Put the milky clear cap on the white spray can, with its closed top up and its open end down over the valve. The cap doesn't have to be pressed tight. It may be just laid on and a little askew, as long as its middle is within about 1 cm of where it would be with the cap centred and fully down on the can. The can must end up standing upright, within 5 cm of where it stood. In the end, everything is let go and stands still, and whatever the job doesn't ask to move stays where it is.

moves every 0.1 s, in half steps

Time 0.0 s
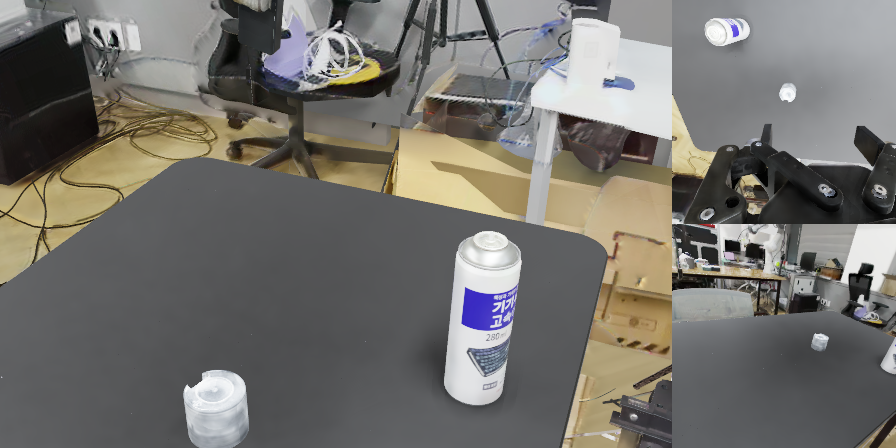C531 R492530353488597520456513411087e604466280

R490522510498500499500
R482544522495500497500
R471566534493500495500
R464580541492500497500
R462582544492498497500
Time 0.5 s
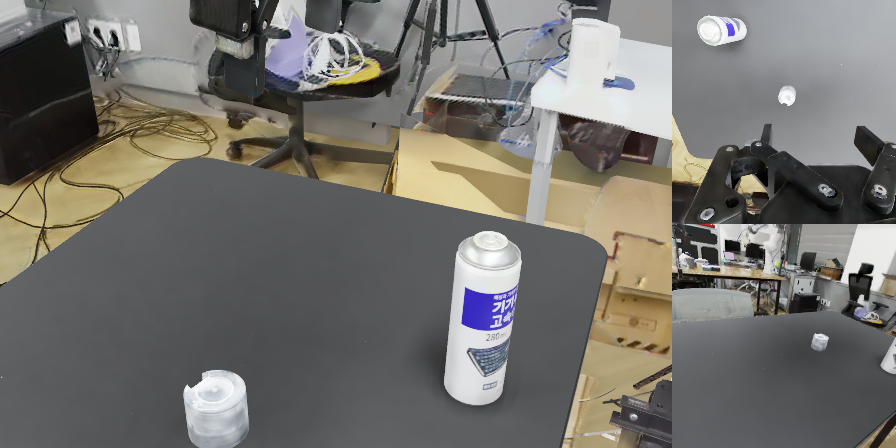C531 R489539356491598517455511411087e598462284

R462584544494498498500
R463584545494498498500
R463584545494498498500
R473560535
R471560534496496499500
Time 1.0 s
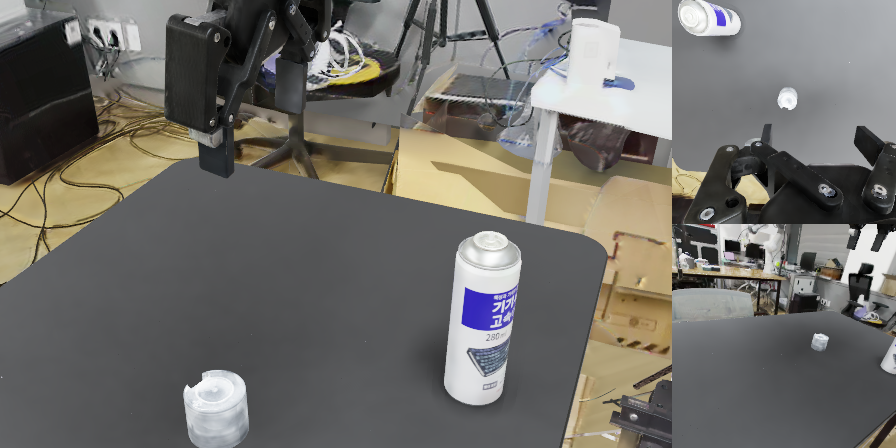C531 R483555363493599513456509411087e586458292

R469562537496496499500
R464570541
R470552535
R467558536494498498500
R466562537493498500500
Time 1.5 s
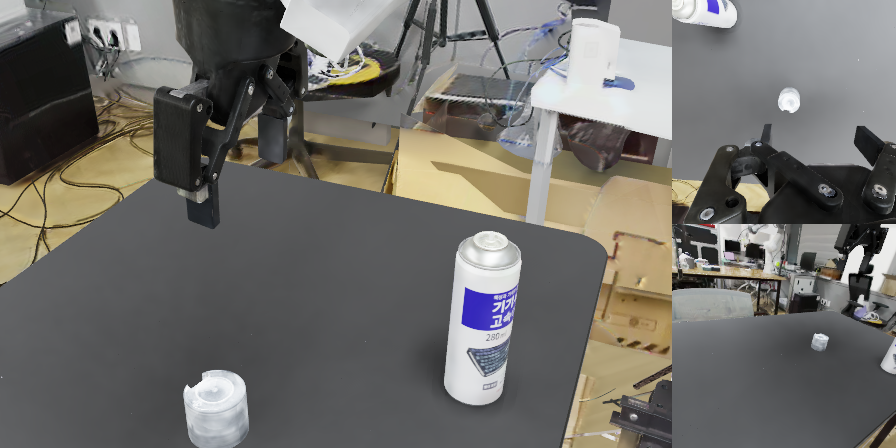C531 R479566367495599511456508410087e575457299

R463572542493498500500
R470556535
R469562537496498499500
R466566537496498499500
R464574541493498500500
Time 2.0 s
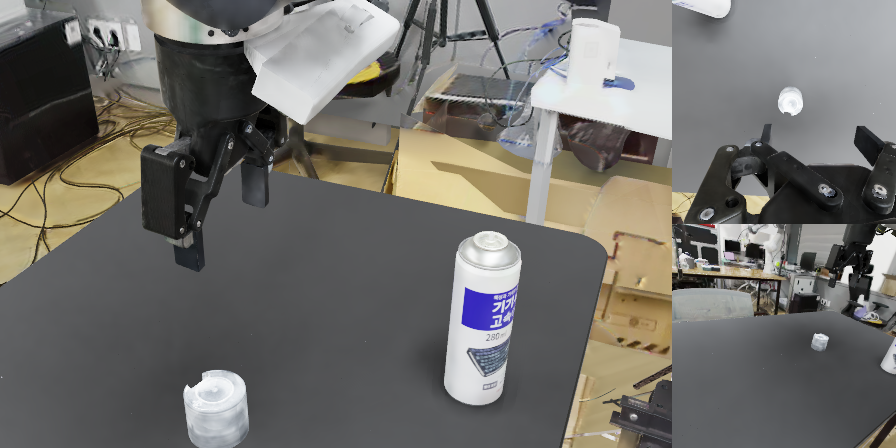C531 R475579372497600508457506410087e564458306

R471558534
R470564535
R469568537496498499500
R468578538
R474560533
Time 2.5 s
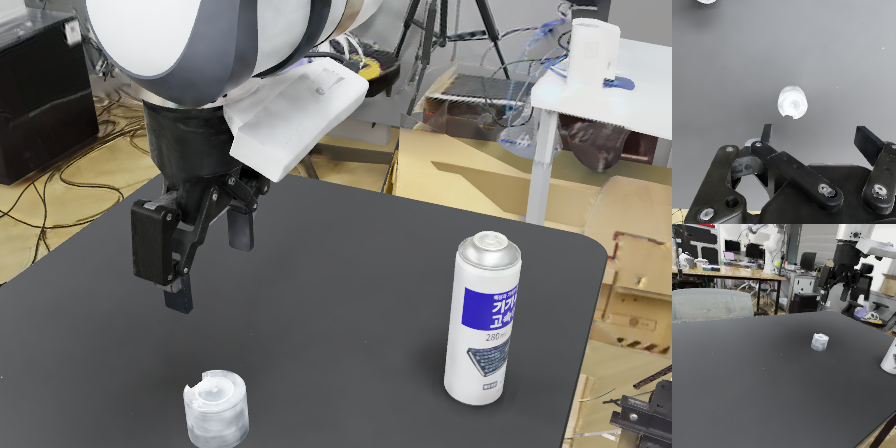C531 R471592376498600505457504410087e552462314

R474566533496498499500
R475572531493498500500
R474576533493500500500
R476576530
R479568527494498501500
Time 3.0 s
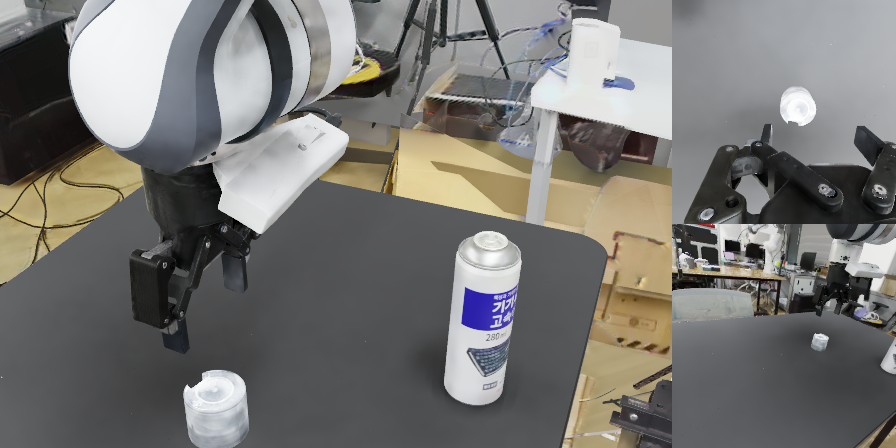C531 R469605380501600502457502410087e541467320

R481556521
R480544518496498502500
R482528514
R485522511
R486518510
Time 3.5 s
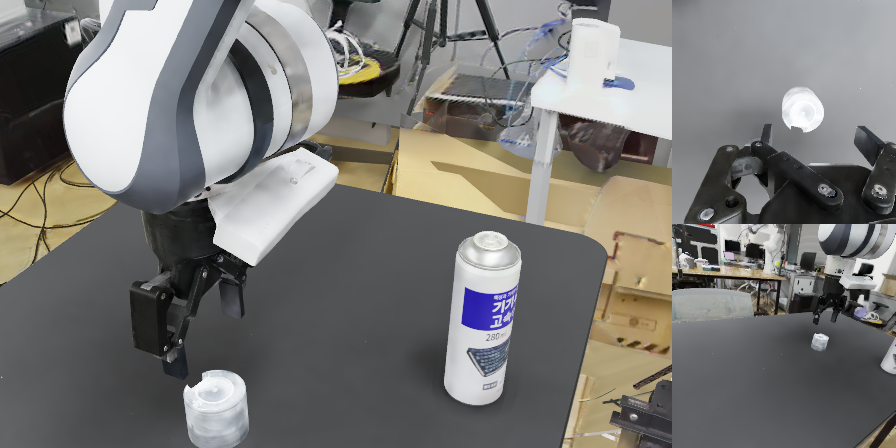C531 R468613381502600500457501410087e535471324

R489518509
R490518507
R491520509
R490518507
R490514507
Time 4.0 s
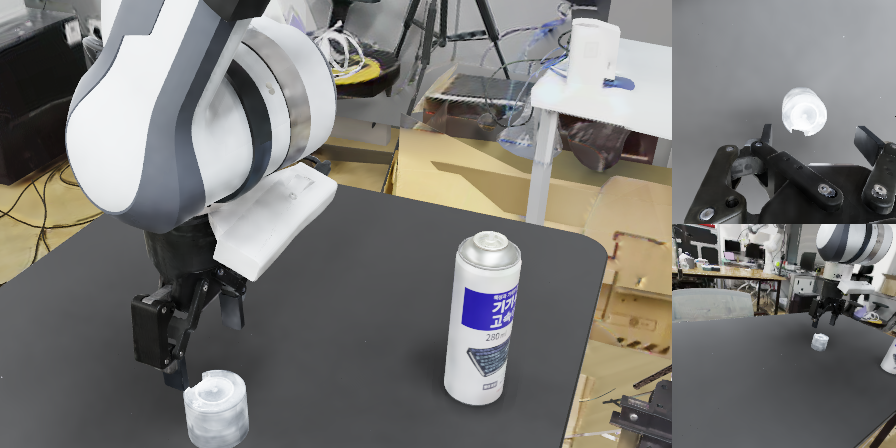C531 R467616382502600500457501410087e533473326

R490508507
R491502506
R493500507
R493498507
R494498505
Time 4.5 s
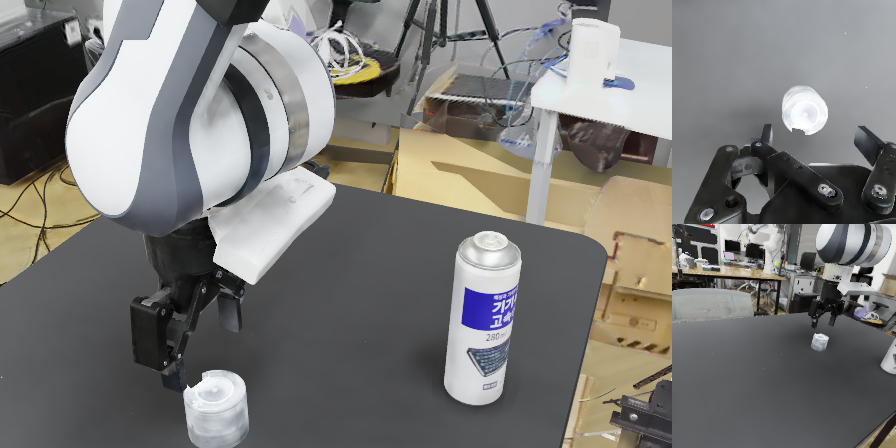C531 R467617382501600500457501410087e533473326

R497500505
hold
hold
hold
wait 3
R502520497
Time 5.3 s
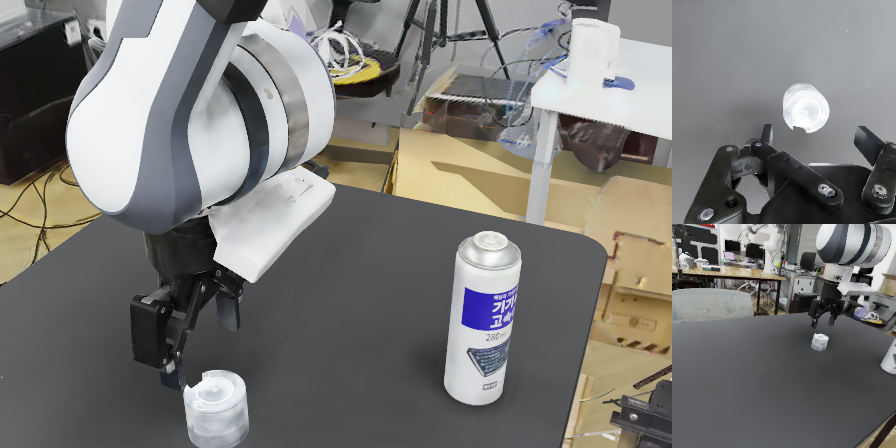C531 R466617383500600500458500409087e533474327

R505542496
R505542496
R505548496
R505546496
R504542498
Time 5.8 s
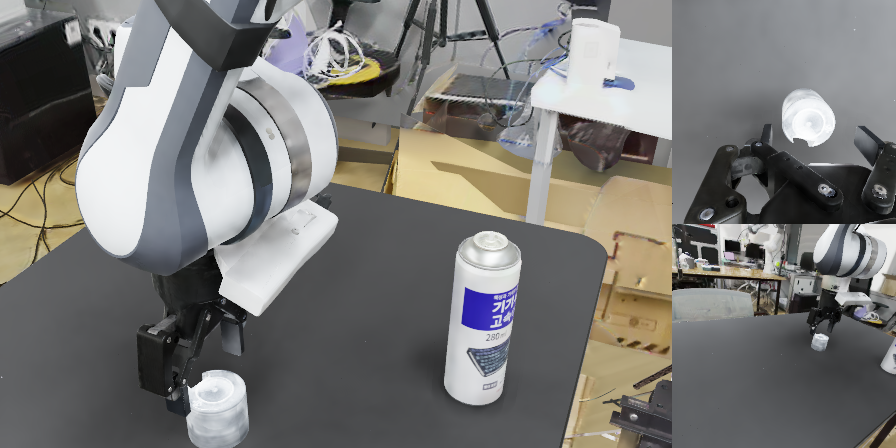C531 R467625382500600500458500409087e529477329

R501532498
R500526500
R499522502
R499520502
R499516502
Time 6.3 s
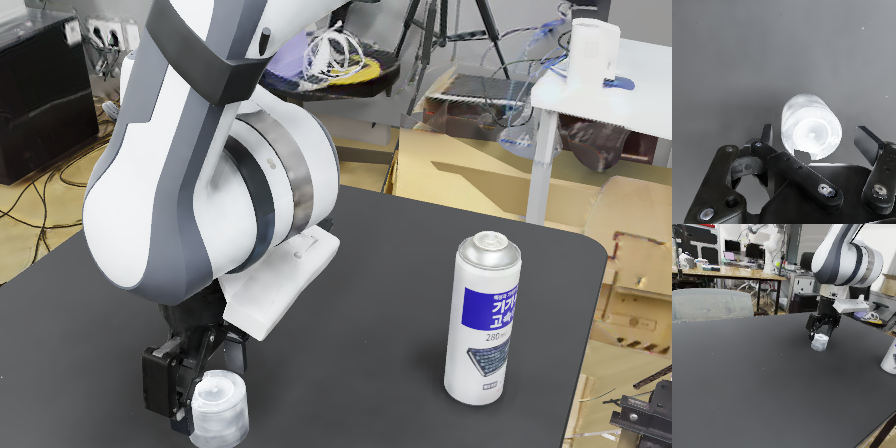C531 R467630382500600500458500409087e527480331

R499516502
R499516502
R499514502
R499512502
R500508500
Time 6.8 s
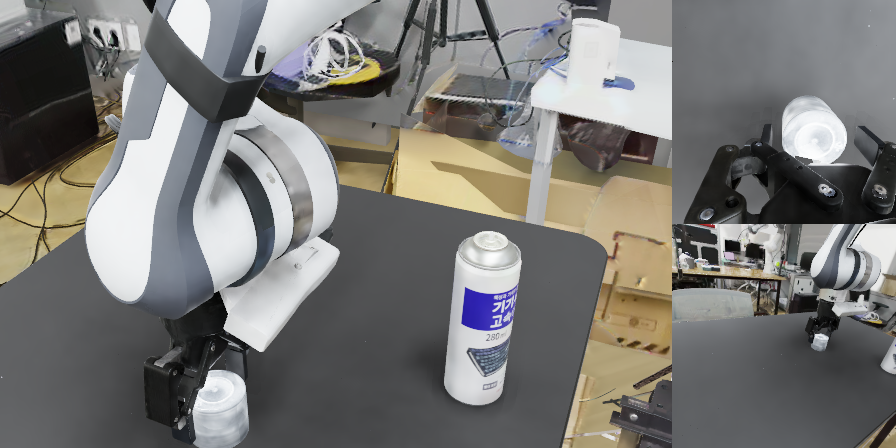C531 R467633382500600500458500409087e526481332

R500504500
R500502500500500500460
R500500500500500500460
R500500500500500500460
R500500500498500499460
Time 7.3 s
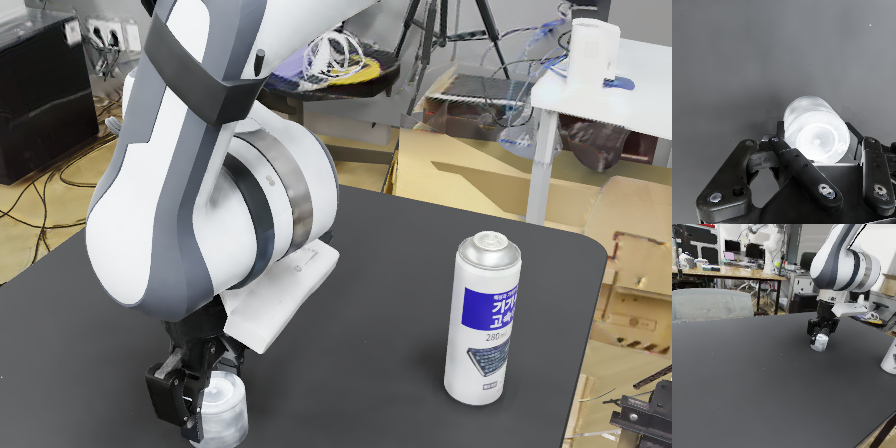C531 R467633382500600500458500409061e525482332

R500500500498500499460
R500500500498500499460
R501500498498500499460
R501500498498500499460
hold
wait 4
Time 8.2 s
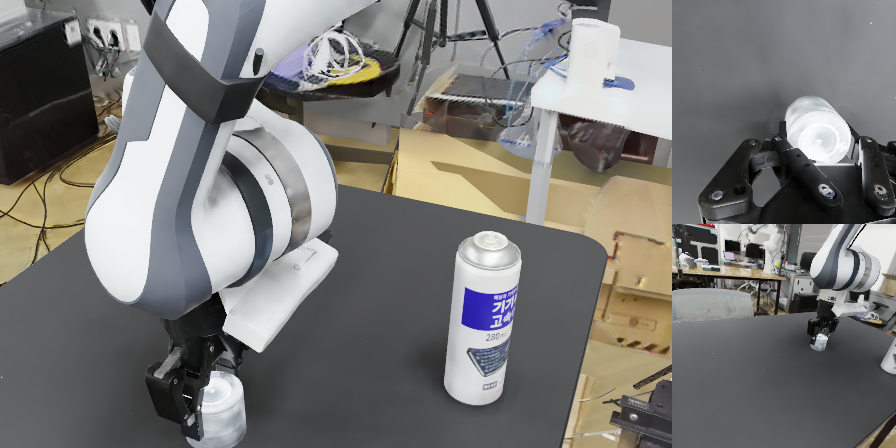C531 R467633382500600500458500409058e525482333

hold
hold
hold
hold
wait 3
R504476498
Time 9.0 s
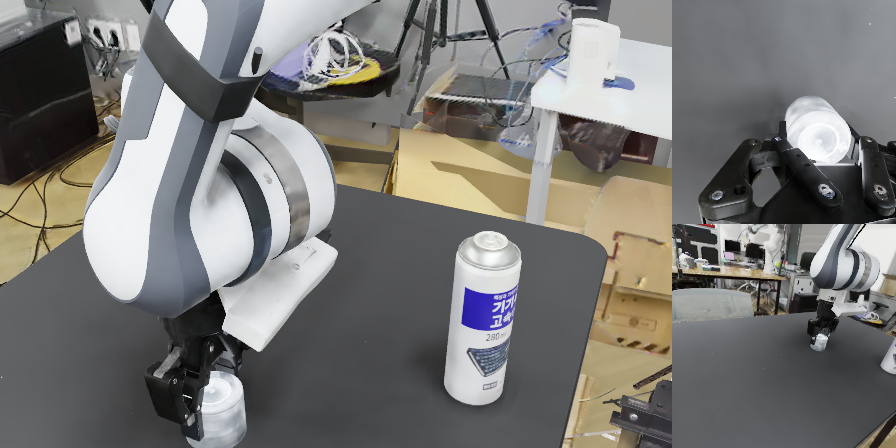C531 R467633382500600499458500409058e526481332

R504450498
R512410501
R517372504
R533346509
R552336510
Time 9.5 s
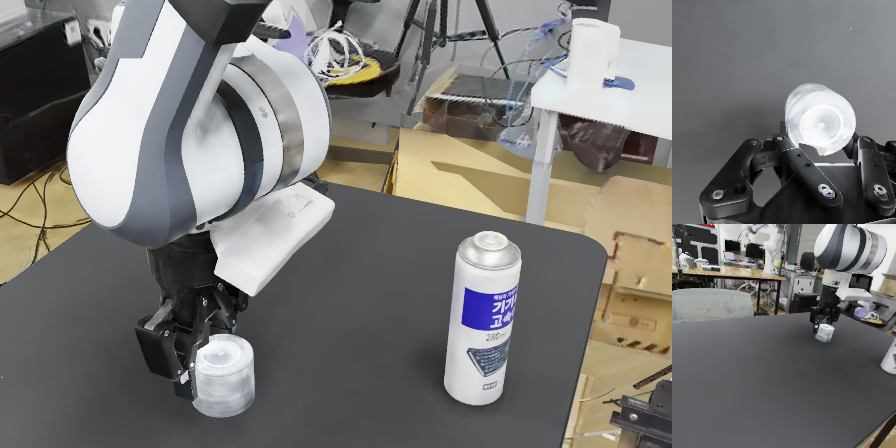C531 R466622383500600498457498410056e531476329

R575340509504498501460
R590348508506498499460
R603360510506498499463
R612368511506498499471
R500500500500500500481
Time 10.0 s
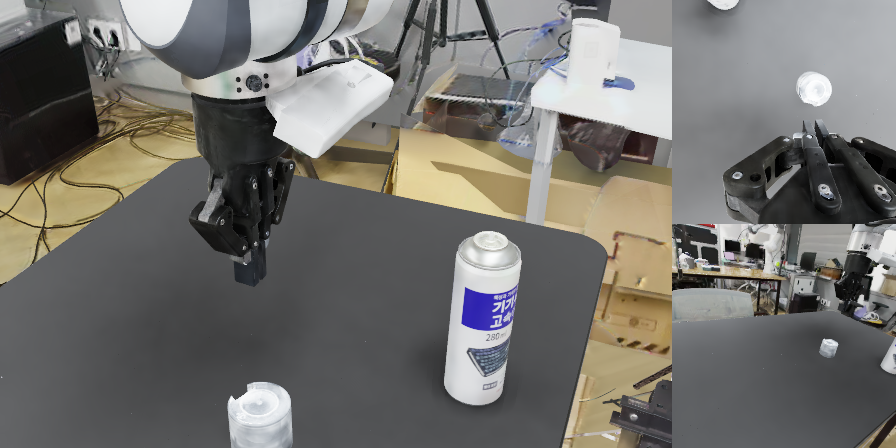C531 R479594387500600497457497410004e549464320

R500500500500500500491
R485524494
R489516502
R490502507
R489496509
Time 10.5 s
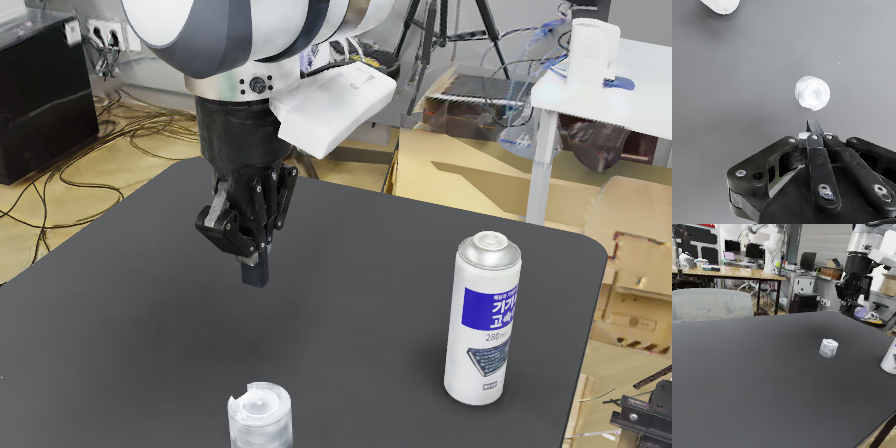C531 R479596386501600496458497409000e549464320

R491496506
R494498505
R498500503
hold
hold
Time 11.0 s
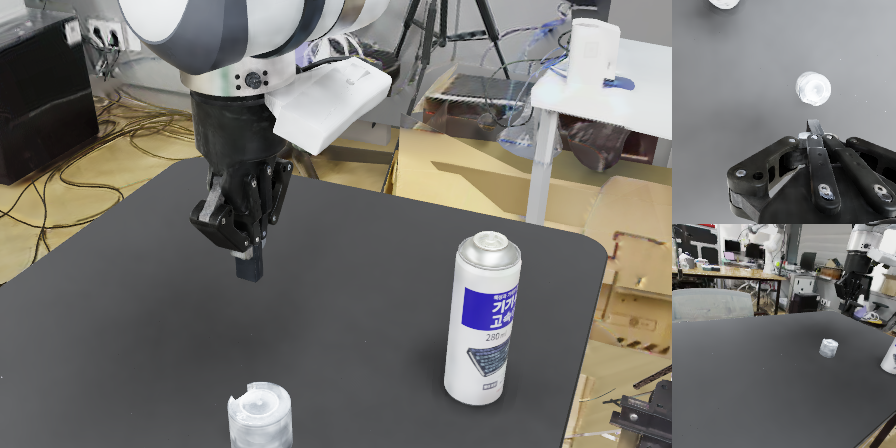C531 R478595387500600497458497409000e549464320

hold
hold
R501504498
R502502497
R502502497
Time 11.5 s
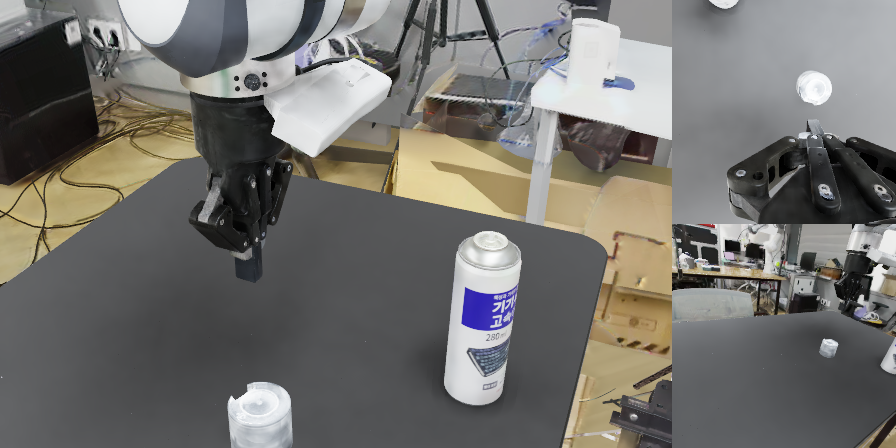C531 R478595387500600497457497410000e548464320

hold
hold
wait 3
R499518492502496501540
R498536482503492500540
R496562470504488501540
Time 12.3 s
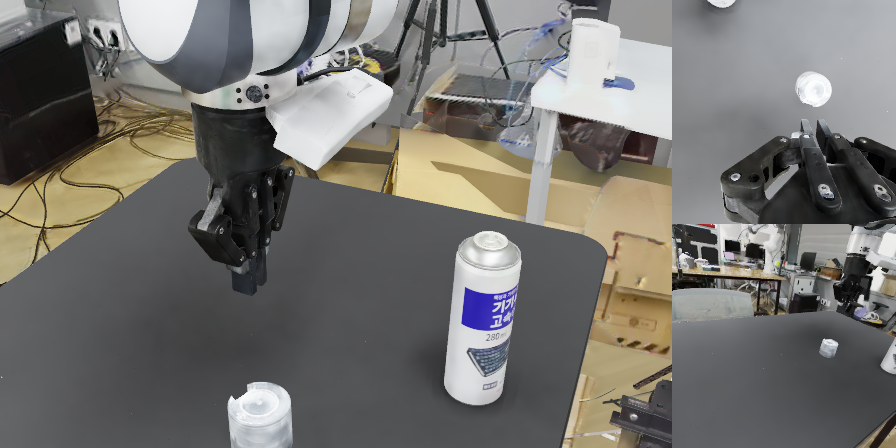C531 R478598385499600498458498409018e548464320

R493574468503488500540
R494572471503488500540
R495564479503488500540
R495554487503488500540
R496544492503488500536
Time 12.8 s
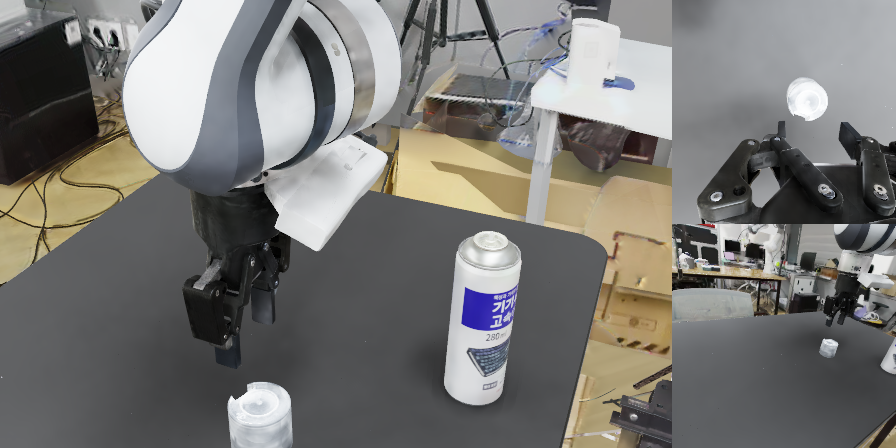C531 R477609380499600500461500408060e543467322

R496536495503488500526
R497526498503490500517
R498522499501490498508
R498520499501492498500
R497522500501492498500
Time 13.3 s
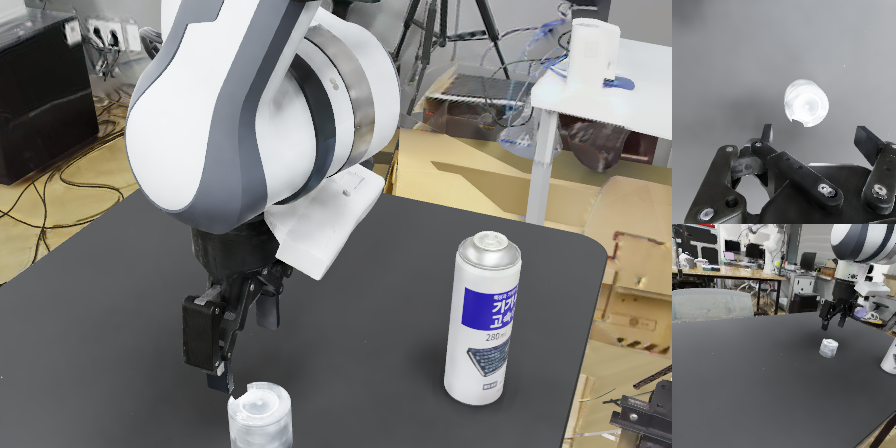C531 R477614379499600501463501407087e540468323

R497522500501492498500
R497524500501492498500
R499518502500492500500
R499514502500492500500
R499508502500494500500
